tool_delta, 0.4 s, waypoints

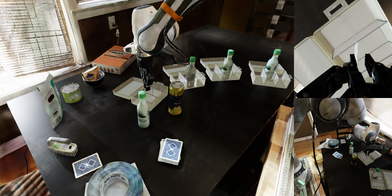R -17 479 724, 1 100 0, 32 0 -95, 22. Camera 546, -2 60 80, 100 3 0

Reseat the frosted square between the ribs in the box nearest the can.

R500500517500500500499
